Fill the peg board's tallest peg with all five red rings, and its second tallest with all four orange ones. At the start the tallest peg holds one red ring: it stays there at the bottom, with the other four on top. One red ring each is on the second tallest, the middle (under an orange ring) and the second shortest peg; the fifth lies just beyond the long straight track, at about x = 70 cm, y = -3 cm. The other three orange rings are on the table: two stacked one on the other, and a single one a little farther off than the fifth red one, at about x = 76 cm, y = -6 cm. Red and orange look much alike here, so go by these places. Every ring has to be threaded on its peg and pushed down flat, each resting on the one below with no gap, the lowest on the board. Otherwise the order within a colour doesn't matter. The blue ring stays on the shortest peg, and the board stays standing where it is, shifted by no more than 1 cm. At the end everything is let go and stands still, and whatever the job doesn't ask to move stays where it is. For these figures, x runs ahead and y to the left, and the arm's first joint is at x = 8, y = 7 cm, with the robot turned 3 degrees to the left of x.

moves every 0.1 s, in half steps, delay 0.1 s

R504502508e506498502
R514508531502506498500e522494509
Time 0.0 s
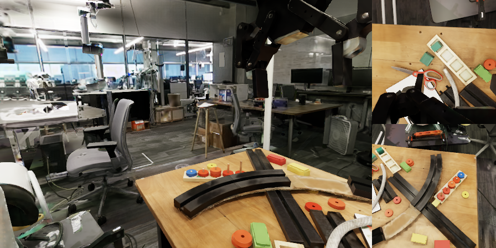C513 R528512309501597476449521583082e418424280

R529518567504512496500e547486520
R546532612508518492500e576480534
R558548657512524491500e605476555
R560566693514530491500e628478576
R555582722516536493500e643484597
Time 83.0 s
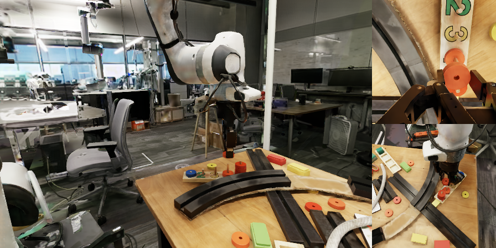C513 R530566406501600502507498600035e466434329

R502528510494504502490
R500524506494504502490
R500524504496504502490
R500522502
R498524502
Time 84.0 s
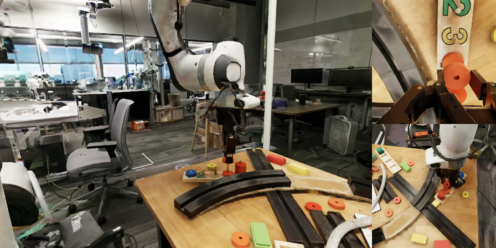C513 R530571407499600500507500600035e469437332

R500508504
R500510504
R500508504
R500506504
R500504502
hold
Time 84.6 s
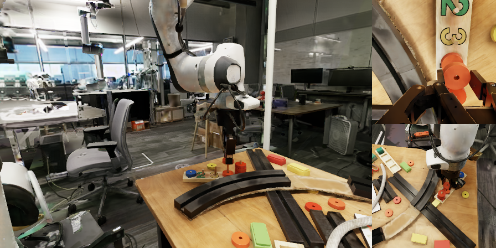C513 R530573408499600500508500600035e469438333

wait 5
R502500500
R502502502
hold
hold
R500504500
R500504500
R500504500
R500504500
R502504500
hold
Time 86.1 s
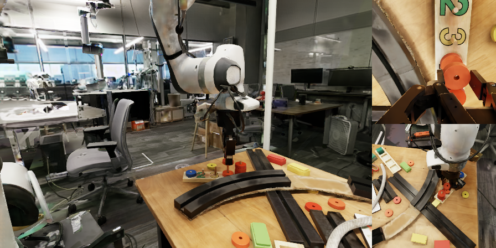C513 R530573408500600500509500600035e469438333

hold
R500502500
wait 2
R500502500
hold
R500504500
R500506500
R500508500
R500508500
R500506500
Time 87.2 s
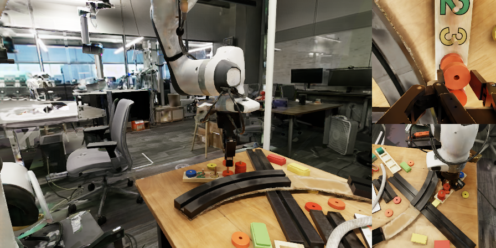C513 R531575408500600500509500600035e470439334

hold
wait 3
R500506502
R500514504
R502520504
R502524506
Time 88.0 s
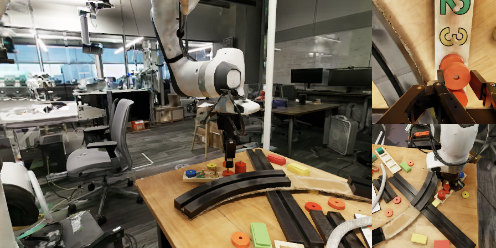C513 R531576408500600500509500600035e470440335

R502524504
R502522504
R500516504
R500516504
R500516502
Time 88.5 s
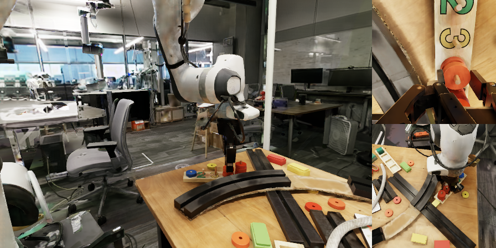C513 R531580408500600500509500600035e472442337

R500512502
R498508500
R496506498
R496502498
R496500498
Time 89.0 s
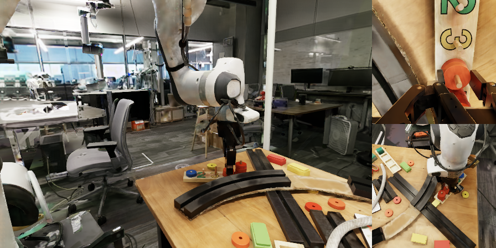C513 R531582408500600500509500600035e472443337

R496500498500500500520
R496500498500500500520
R496500498500500500519
R496498498500500500511
hold
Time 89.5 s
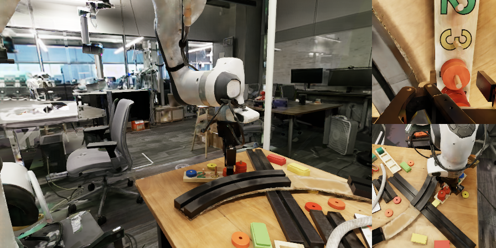C513 R531582408500600500508500600054e472443337

hold
hold
hold
hold
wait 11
R500480498
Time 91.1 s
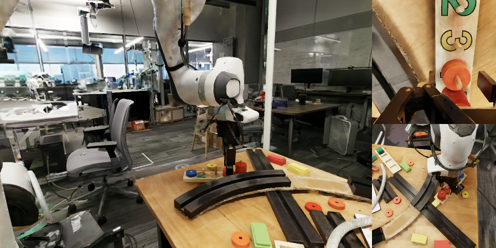C513 R531581408500600500509500600055e471442336

R498462498
R495428486
R493404474
R489420442
R488446414
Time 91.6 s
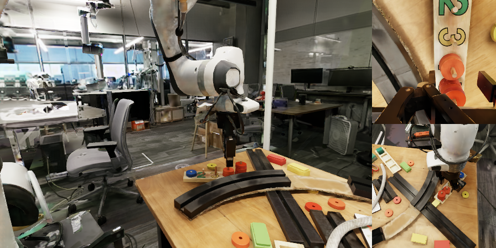C513 R530571407501600501509499600055e468437332

R487474397
R488494386
R492500388
R495502392
R496500424
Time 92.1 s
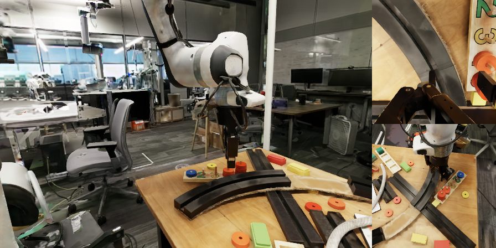C513 R528568390499600499511501599055e464431323

R496498426
R496496422502494498500
R498498410502494498500
R500496428
R500496426
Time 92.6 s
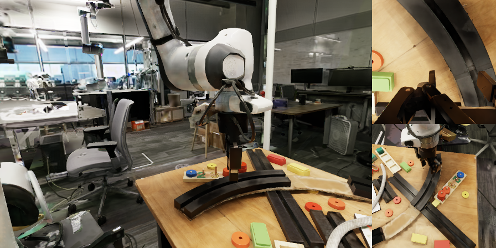C513 R527569375499600499511501599055e461427316

R500496424
R500498412
R503496432
R502494428
R502494424
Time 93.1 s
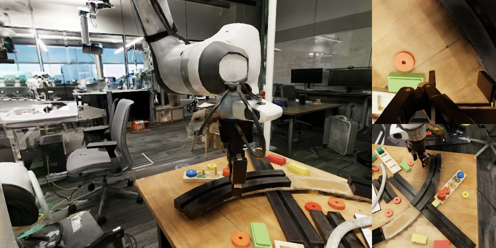C513 R525570360499600500511500599055e458425309

R504496416500494498500
R504500416500494498500
R506502424500494496500
R507502446500494496500
R510510459500494496500
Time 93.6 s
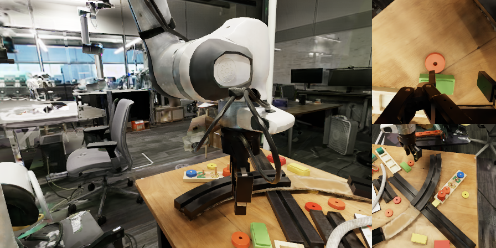C513 R523572346499600500512500599055e455423304

R513514471500492496500
R515518477500492496500
R515518479500494498500
R517520483498494498500
R519522487
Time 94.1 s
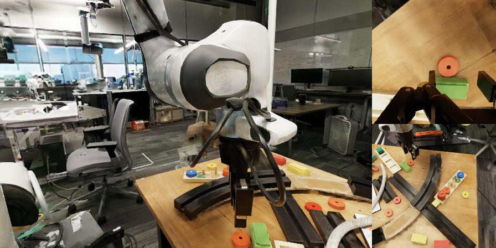C513 R522574342499600501511500599055e456423303

R521524489
R521524489
R521522489
R522518493
R520512495
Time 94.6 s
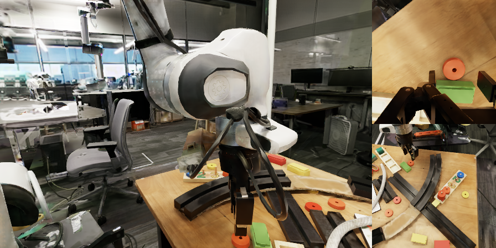C513 R522577341500600500510500599055e457424304

R520508497
R520506497
R520506497
R520506497
R520504499
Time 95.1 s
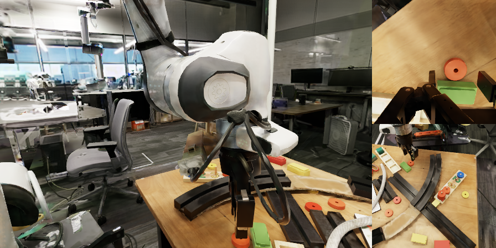C513 R522578340500600500509500600055e458424305

R516504501
R514502503
R508502504
R504500502
hold
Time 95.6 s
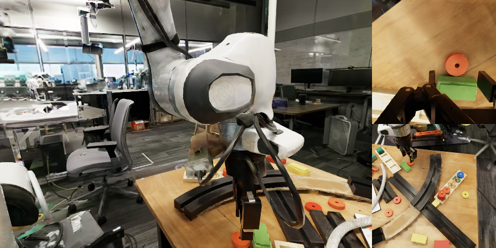C513 R525578340500600500508500600055e460425306

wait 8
R494512506
R494522510
R493530512
R495530514
R499532512
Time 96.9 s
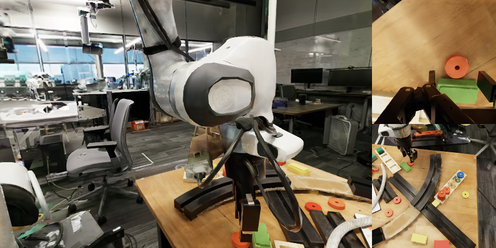C513 R524581340499600500509501600055e461425307

R503530512
R505530512
R505528512
R504526510
R506526510
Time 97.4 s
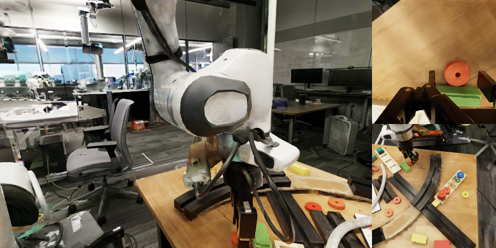C513 R523584341499600499509501600055e464427310

R506522508
R506516508
R506512508
R506508508
R506508508
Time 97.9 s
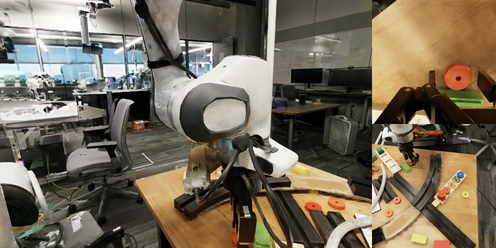C513 R523586341499600499509501600055e466428312

R506508506
R504508504
R504506502
hold
hold
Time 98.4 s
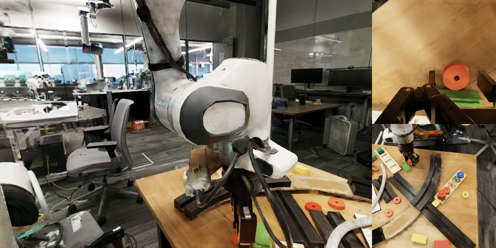C513 R524587342500600500508500600055e467428313

hold
hold
hold
R498498500500500500470
R498498500500500500469
R498498500500500500473
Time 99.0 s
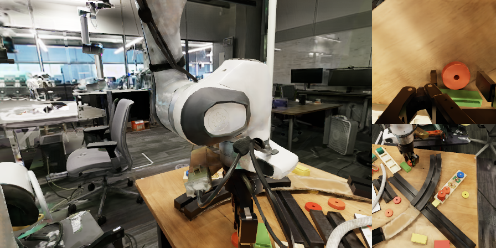C513 R524587342500600500508500600047e467429313

R498498500500500500482
R496484498500500500489
R492468496500500500489
R492436496500500500489
R488408495
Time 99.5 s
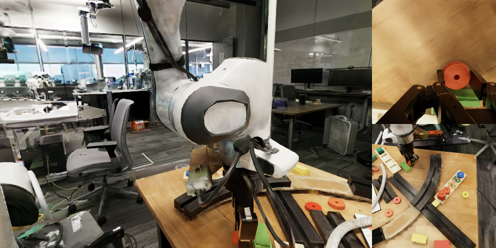C513 R525586342500600500508500600036e465428312

R486384507
R485370519
R486398545
R491432565
R496464580
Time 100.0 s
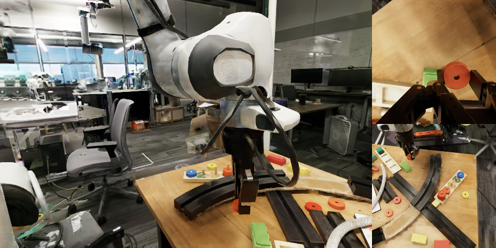C513 R525569347501600501507498600036e454423302

R497488558
R503500564494504502490
R507506570494504502490
R510508584494504504490
R507510570494504504490
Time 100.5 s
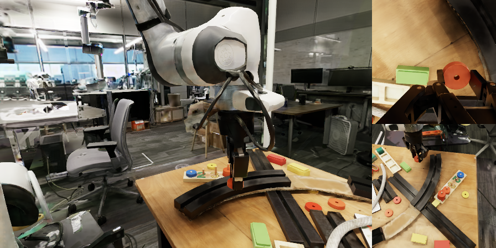C513 R525565361502600502507498600036e454423305

R510510574496504504490
R510510578496504504490
R510510590496506504490
R508508572494506504490
R510510576494506504490
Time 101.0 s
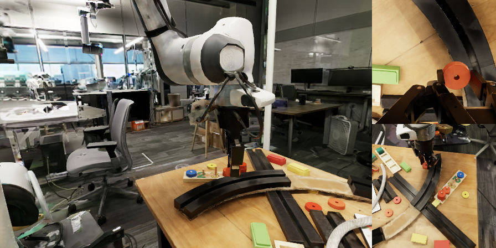C513 R527565375501600502506498600036e458426312

R510510580494504502490
R512510589496504502490
R510510572496504502490
R510510574494506502490
R512510576494506504490
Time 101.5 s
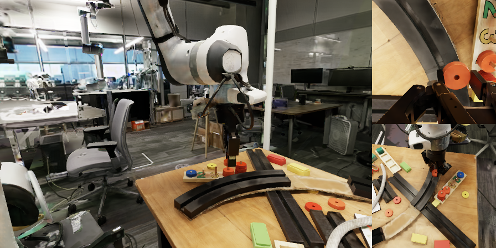C513 R528566391501600502506498600036e463430321

R512508580494506502490
R509508564494504502490
R509510556494504502490
R508512546494504502490
R508510538494506502490
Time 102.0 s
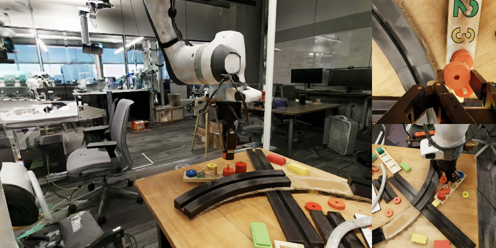C513 R530566403501600502506498600036e466434327

R505518528494506502490
R503522518496506502490
R501524512496504502490
R500520506496504502490
R500520504496504500490
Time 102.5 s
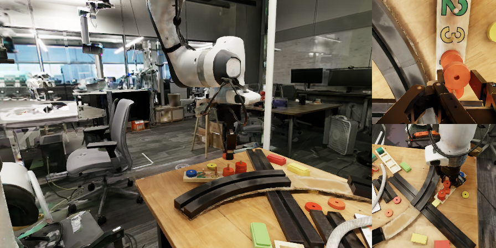C513 R531569407500600502506498600036e468436331

R502520504
R502522502
R502520504
R502516504
R502510504
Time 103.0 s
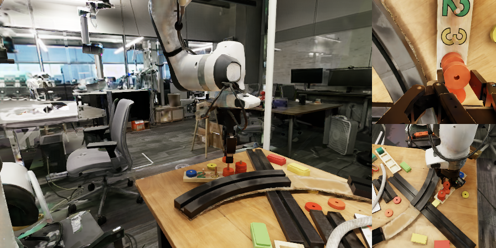C513 R530572407499600501506499600036e469437332

R502506504
R502504504
R502504502
R502504500
R504504498
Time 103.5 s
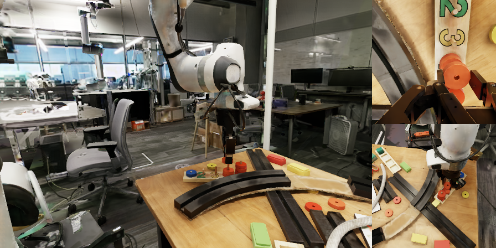C513 R530572408499600501508499600036e469438333

R506502496
R506500496
R504498496
hold
hold
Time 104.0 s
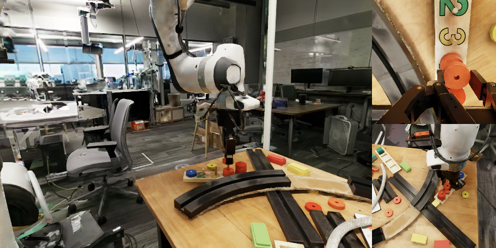C513 R531573408500600500509500600036e469438333

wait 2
R500500500
R502502502
R502504502
R502504502
R502504502
R502506502
R502506502
R502506500
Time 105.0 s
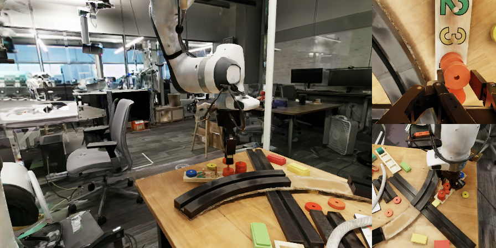C513 R531573408500600500508500600036e469438334

R500504500
R500502500
R500502500
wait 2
R500502500
hold
R500502500
R500504500
R500506500
R500508500
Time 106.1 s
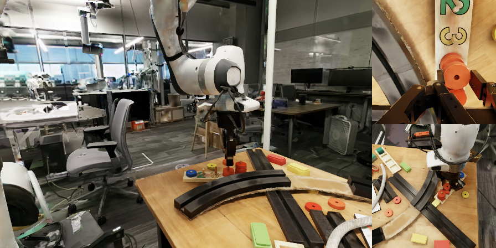C513 R531574408500600500508500600036e469439334

R500508500
R500506500
hold
hold
hold
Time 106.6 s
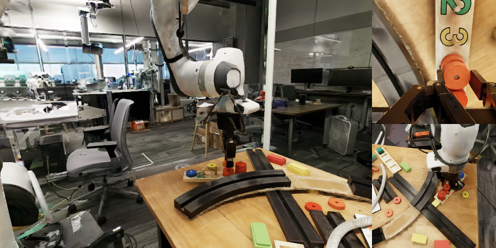C513 R531575408500600500508500600036e470440335

hold
R500506502
R500510502
R502516504
R502518504
R502520504
R502520504
R500514502
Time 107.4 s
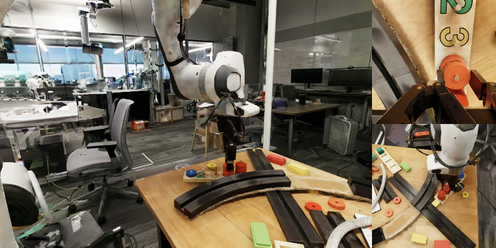C513 R531578408500600500508500600036e471441336

R498510500
R498504500
R498502500
R498500500500500500520
R498500500500500500520
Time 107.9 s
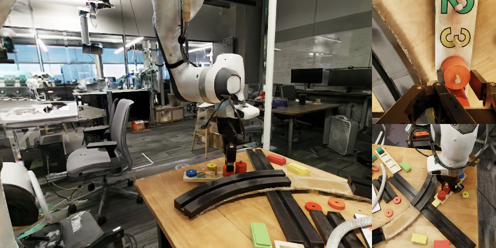C513 R531579408500600500508500600036e471441336

R498500500500500500519
R498500498500500500511
hold
hold
hold
